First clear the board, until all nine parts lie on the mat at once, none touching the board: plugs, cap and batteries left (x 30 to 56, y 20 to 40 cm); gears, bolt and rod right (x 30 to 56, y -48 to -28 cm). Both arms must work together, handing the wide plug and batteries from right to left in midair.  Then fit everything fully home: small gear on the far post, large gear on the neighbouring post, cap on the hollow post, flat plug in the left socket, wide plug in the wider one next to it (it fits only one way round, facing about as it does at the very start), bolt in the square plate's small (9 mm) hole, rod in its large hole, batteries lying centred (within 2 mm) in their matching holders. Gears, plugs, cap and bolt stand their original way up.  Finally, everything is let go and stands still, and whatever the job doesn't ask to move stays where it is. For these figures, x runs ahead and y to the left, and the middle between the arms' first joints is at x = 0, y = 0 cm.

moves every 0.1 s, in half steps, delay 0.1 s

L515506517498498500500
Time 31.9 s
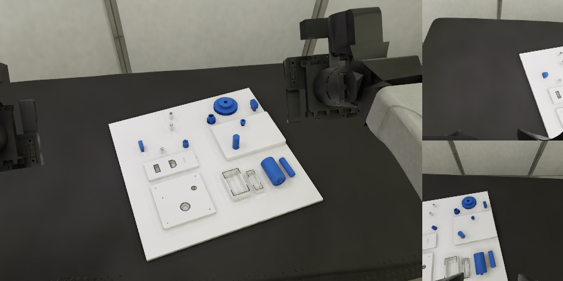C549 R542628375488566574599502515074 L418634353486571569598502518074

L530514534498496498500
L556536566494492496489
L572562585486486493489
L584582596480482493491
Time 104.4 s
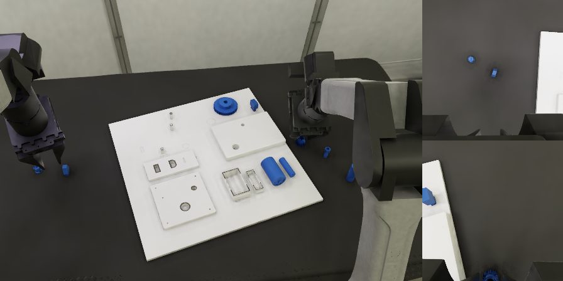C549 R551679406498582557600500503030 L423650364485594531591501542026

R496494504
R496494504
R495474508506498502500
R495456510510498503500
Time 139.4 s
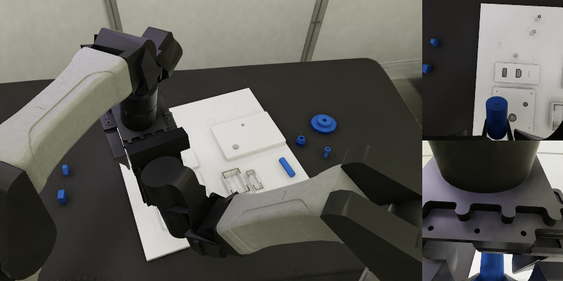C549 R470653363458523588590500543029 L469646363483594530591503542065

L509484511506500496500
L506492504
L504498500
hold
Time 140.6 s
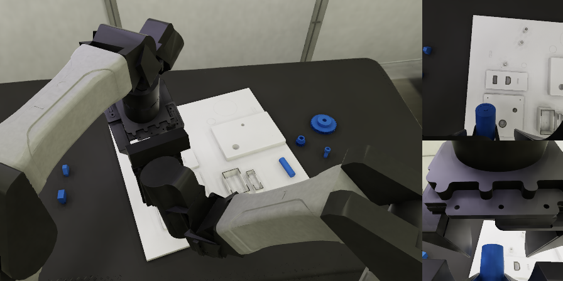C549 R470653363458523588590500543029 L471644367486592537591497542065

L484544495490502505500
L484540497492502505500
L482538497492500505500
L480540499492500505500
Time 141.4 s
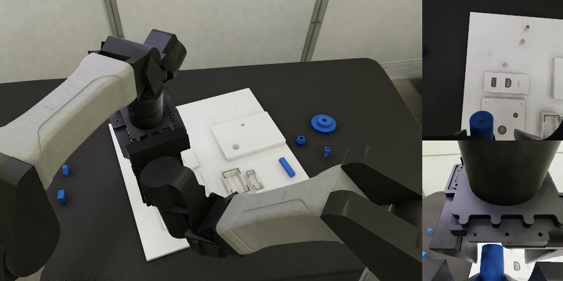C549 R470653363458523588590500543029 L472650369486592536591498542065

L478526493492500505500
L478524493492500505500
L478524493492500505500
L482520495494500504500
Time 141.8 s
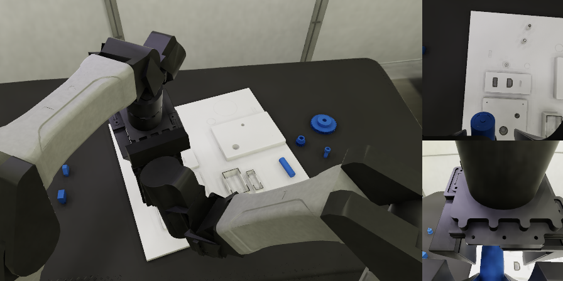C549 R470653363458523588590500543029 L471651369485592535591499542065

L488514497
L496506500
hold
hold
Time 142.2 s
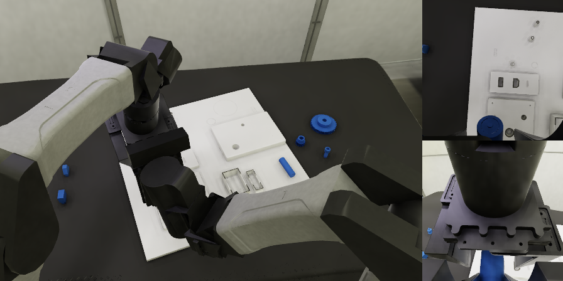C549 R470653363458523588590500543029 L469653368484593533591501542065

hold
L500500500500500500460
L500500500500500500460
L500500500500500500467
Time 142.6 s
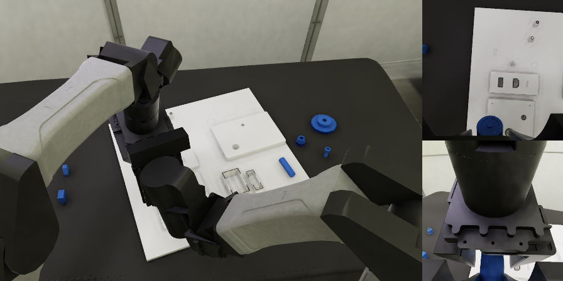C549 R470653363458523588590500543029 L469653368484593533591501541040

L502500500500500500487
L502500500500500500489
L502500500500500500489
L502500500500500500489
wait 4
R498500500502500500521
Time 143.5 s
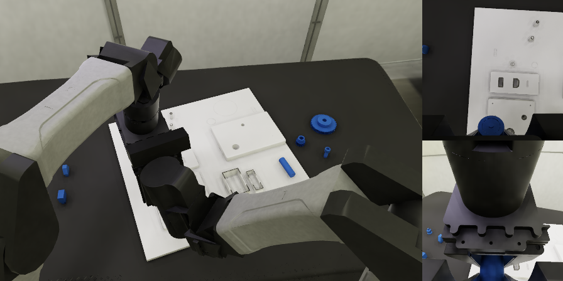C549 R470653363459523588591500542029 L469653368484593533591502541029

R498500500502500500521
R498500500500500498516
L500496500
L500492500
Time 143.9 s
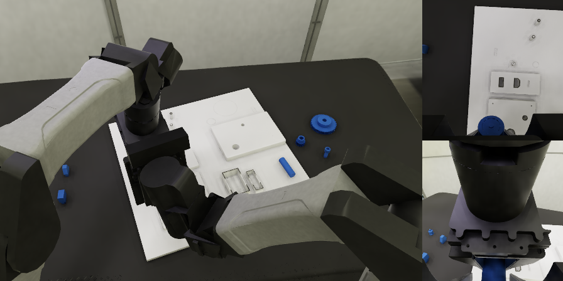C549 R469652363458522588590501543050 L469654368483593532591502541029

R504504500 L500492500
R504506500 L500492500
R504506500 L500492500
R502504500 L500494500
R502504500 L500494500
R509500487 L500494500
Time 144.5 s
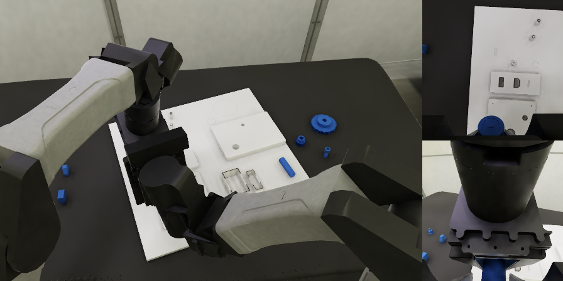C549 R469652363458523588590500543049 L469654368483593532591502541029

R514496473 L500494500
R523484457502502504500 L472494498500486494490
R533470450503504508500 L444494496501472490490
R533468454503504508500 L400506493497450484490
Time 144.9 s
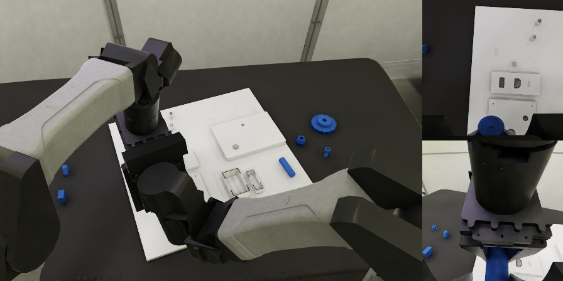C549 R470652358457523587589499545049 L467654368483593531590502543029

R534474466501506508500 L372516493493434480490
R555490490498506506500 L360522490492428475490
R576498507496506506500 L364526491492426473490
R610520528488506501500 L370520491496426474490
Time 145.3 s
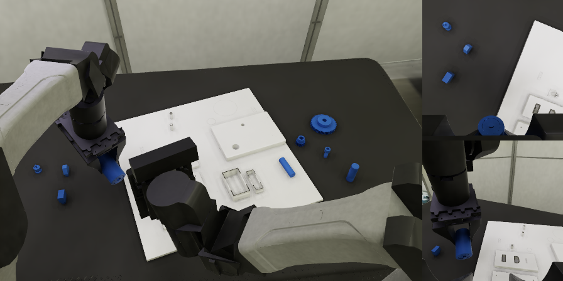C549 R474647353456521587589500545049 L444658367480596520571499571029

R637538543482504497500 L374512497500426472490
R651560544476502492494 L374512499500426472490
R646570538475496488494 L372516499498426472490
R642568534475490488500 L374534495494426472490
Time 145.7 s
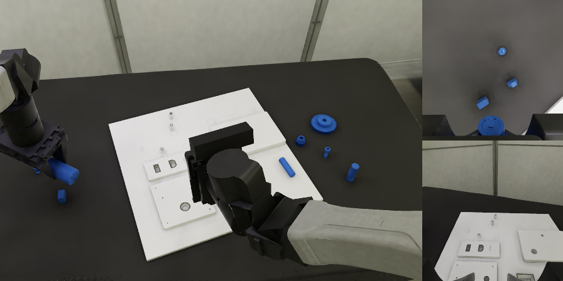C549 R495650361464528589593501537044 L423660367484598513541495591029

R638562533475486488500 L376550496490426471490
R635560525473482490493 L392564497490434473490
R629564519473480490493 L408572500492442475490
R605564513476478492500 L440566504495458482490
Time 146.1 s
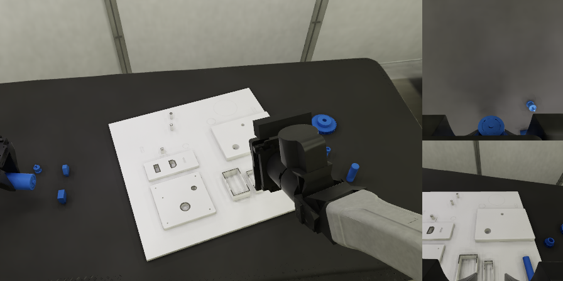C549 R527661371473546584595499531036 L398669364493600502498498600029

R583562512480478495500 L461556509497470486490
R553542512488480497500 L479540515501480490490
R537526515496484500500 L487532515503486492490
R515510511500486500500 L489530513504490496490
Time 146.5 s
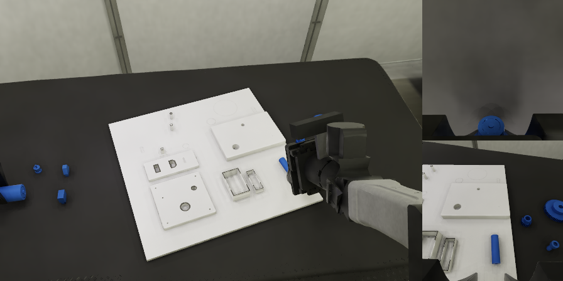C549 R543672373471558576594500535036 L392677363499600498483502599029

R506500506502490502500 L491532509502492496490
R502492506504494502500 L498530500498494494490
R504492506 L503530492495494492490
R506494506 L503528490495494492490
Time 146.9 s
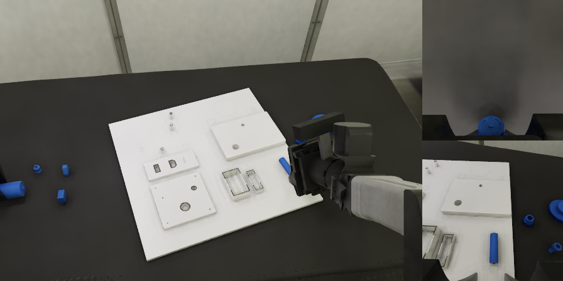C549 R544673373467559574592501540036 L390678365498600501481498598029

R506494506 L503526492494496494490
R506496504 L503526492494496494490
R504498502 L503524492494496494490
L503520492496496494490
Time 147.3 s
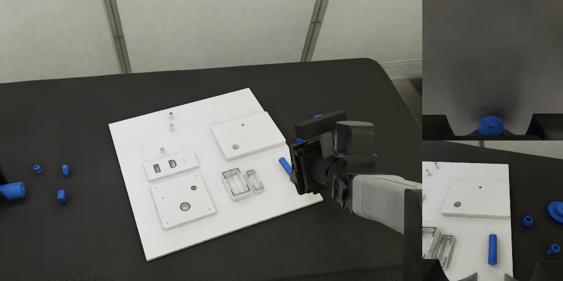C549 R544673374467558575592501540036 L390679365499600500481499598029

L502512494
L502504498
hold
hold
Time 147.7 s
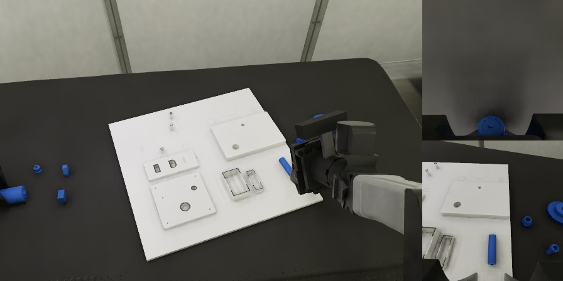C549 R544673374467558575592501540036 L390681364501600499479501598029

R493506512 L500500500500500500518
R486512523500498498500 L500498500500500500518
R482520531 L500498500500500500514
R480526531
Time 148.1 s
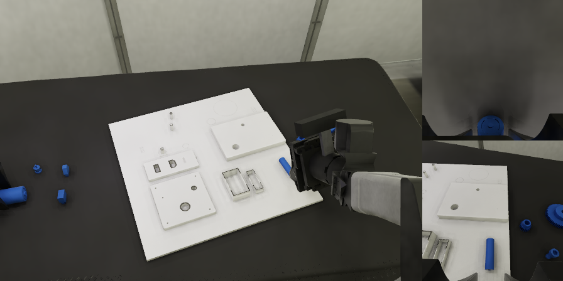C549 R544674377467557575592501540036 L390681364501600499479501598048

R480528527
R483530521
R487520511 L500488500
R492512501 L500480500502500502500
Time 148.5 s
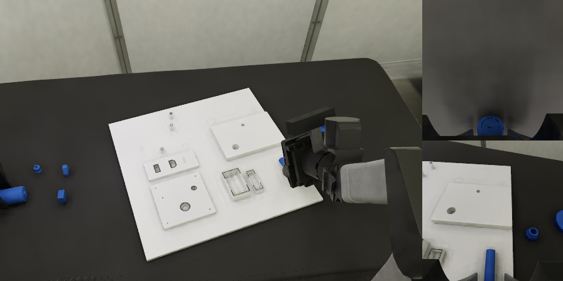C549 R541678382465557575591500542036 L390681364501600499479501598046

R494504500 L500474502
R494502500 L498472502
R494502498 L498468504
R492502497 L498462506506500504500
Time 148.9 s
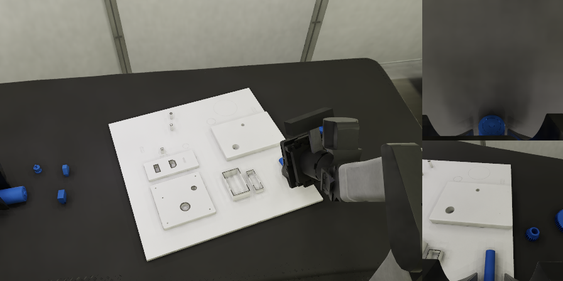C549 R541678382466557574591500542036 L391681364502600499479502598046

R494502498 L495456508506500504500
L493450510508500505500
L491452513510500507500
L489452519512500507500
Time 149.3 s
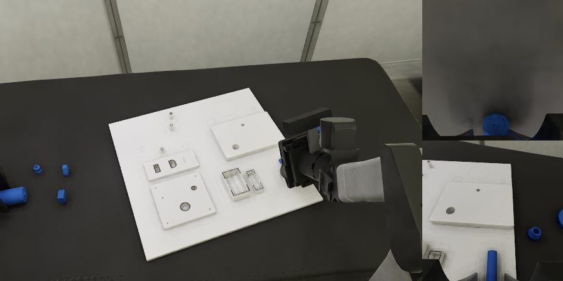C549 R541679382467558575591500541036 L392681362503600496479504598046

L489454519512500507500
L489454519512500507500
L489456517512500507500
L491456517512500507500
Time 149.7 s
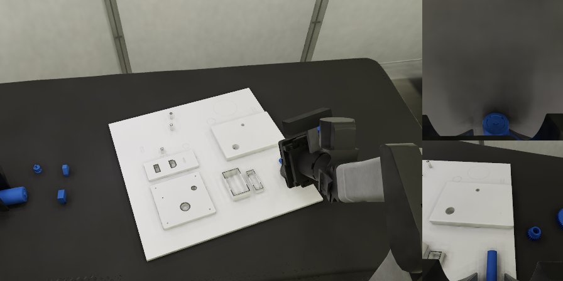C549 R541679382467558575591500540036 L391680363503600496479504598046

L491460515510500507500
L493468512508500505500
L496482506
hold
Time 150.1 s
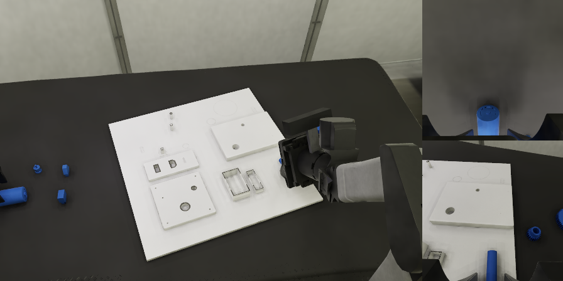C549 R541679382467558575591500540036 L390675365500600501478499598046

L502504496
L502504496
L502504496
L502504498
L502504498
L502504498
L500504498
L500504498
L500504498
R500502500500500500465 L500504498
R500500500500500500465 L500504498
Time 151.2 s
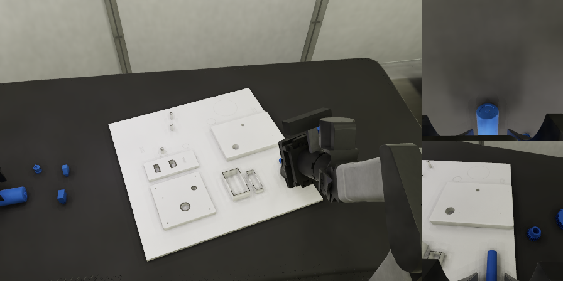C549 R541679382467558575591500540028 L390674365500600502478498598046

R500500500500500500480 L502504498
R500500500500500500489 L500504498
R500500500500500500489 L500504498
R500502500500500502489 L500504498
L500504498
L502504498
L502504498
L500504498
L502504498
L502504498
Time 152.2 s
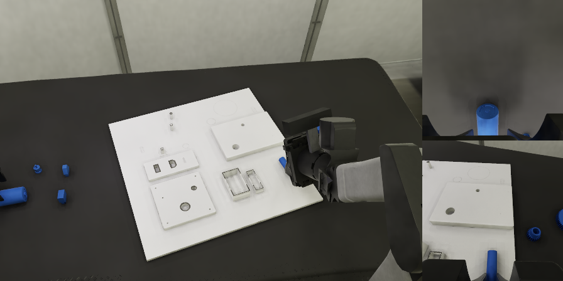C549 R541678382467557575591500541012 L390674365500600502478498598046

L502504498
L502504498
L502504498
L502504498
L502504498
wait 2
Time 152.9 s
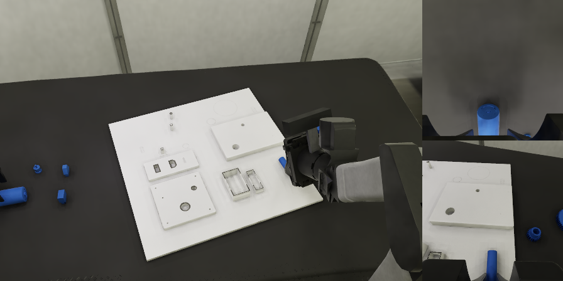C549 R540679382467557575591500541012 L390675365500600501478499598046

hold
R496454506512500501490 L497462508506502504500
R491408513524500502490 L493424518511504509500
R458384501522500503490 L519392517515520513500
R426382491518500505490 L543364523521538519500
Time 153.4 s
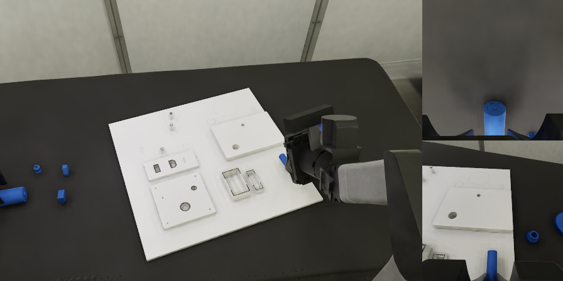C549 R539674382466555577591500541012 L391672363502600499479502598046

R389416476512500507490 L573378513518556523500
R380442472514506507490 L593404512518570525500
R374454469517512509490 L598432507516576527500
R376454471521516511490 L599456495510576527500
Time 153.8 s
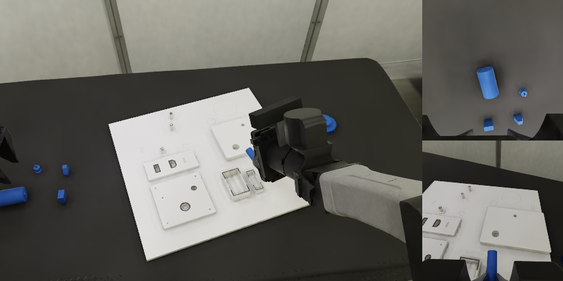C549 R518663376457549576587501549012 L404657364495600507505494600046

R380458470523520514490 L592466496510576527500
R382462472521522513490 L590466498510576527500
R390478472519522509490 L590462498510576527500
R391478477520522507490 L590458500512576527500
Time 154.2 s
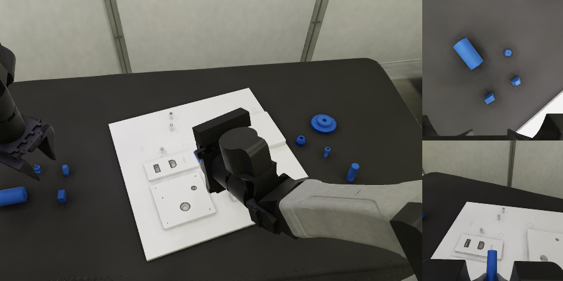C549 R494657369452537580586501551012 L419654364489599512539493592046

R405466487519522509490 L592456502514576527500
R416462492519522509490 L592458504514574525500
R444466500515520509490 L596458505516568523500
R458470503514516507490 L598458509517562521500
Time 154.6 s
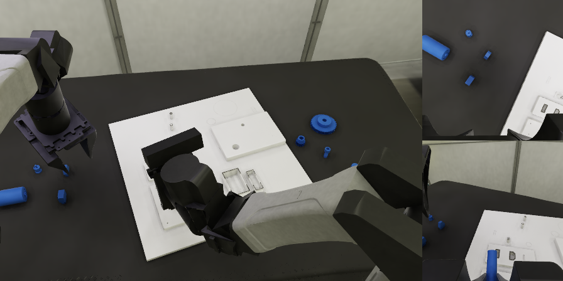C549 R473657362453529584587500549012 L439649363486596522575496566046

R481472509510514505490 L599460511517548517500
R491474511508512505490 L601462517517536513500
R497474510506510504490 L601468521513520509500
R495476510506506504490 L599484519508510507500
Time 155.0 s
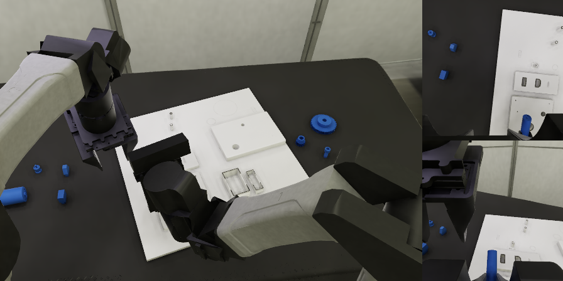C549 R470657362456526586589499545012 L454647362486595529589499545046

R493478508504504504490 L581498518506502504500
R492478505504504504490 L563500518506496504500
R494482506 L537492519508494503500
R498490502 L521486521510496501500
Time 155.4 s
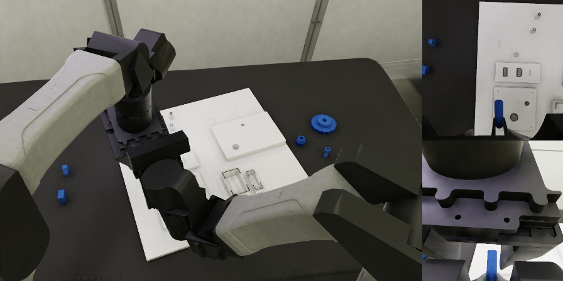C549 R470655363458523588590500544012 L468647362485594530592502540046

L511486517508498501500
L509488517508498501500
L511488517506500500500
L511488515506500500500
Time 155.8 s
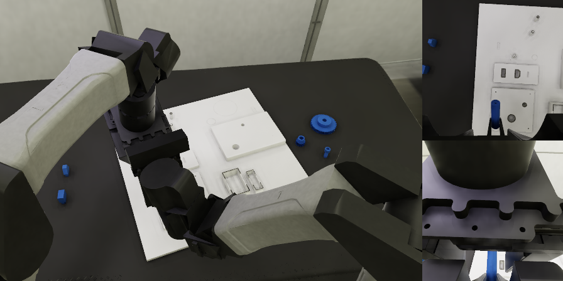C549 R470654363459523588591500543012 L469647363484594531591502541046

L509492511
L506496504
L504500502
hold
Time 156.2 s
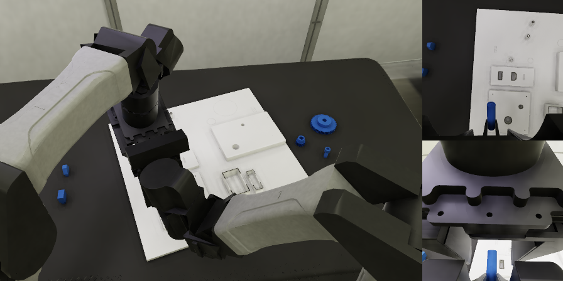C549 R470654363459523588591500543012 L470645365484593533591501541046

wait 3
L498512506
L493524512
L491534513
L487542507
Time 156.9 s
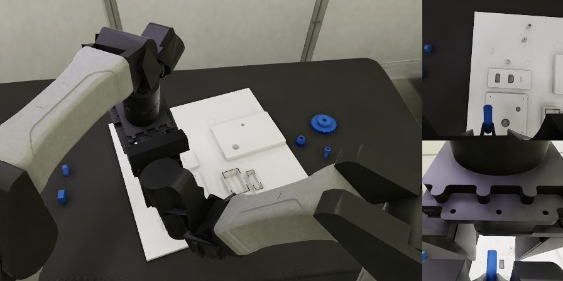C549 R470654363459523588591500543012 L471646367485592535591499541046

L484548499492500503500
L482542497492500503500
L480538497492500503500
L480536499492500501500
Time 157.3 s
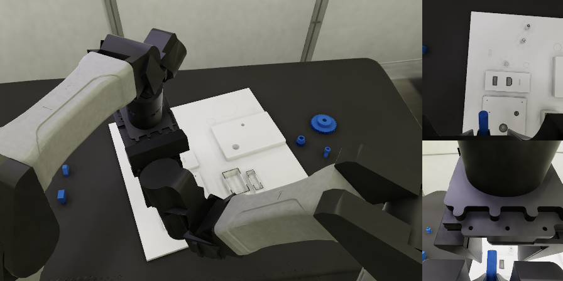C549 R470654363459523588591500543012 L472649368485592536591499541046

L478538499494500502500
L478542499492502503500
L478538493492502503500
L482528493492502501500
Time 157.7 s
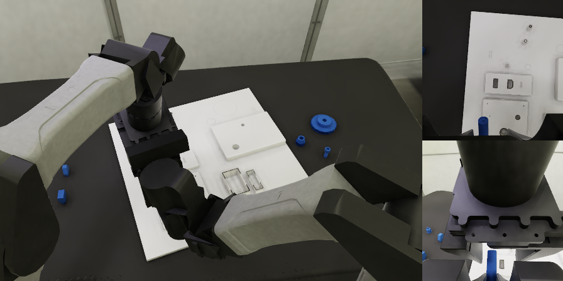C549 R470654363459523588591500543012 L471652369485592536591499542046

L483524491492500501500
L482522493492500501500
L482522493492500501500
L482522493492500501500
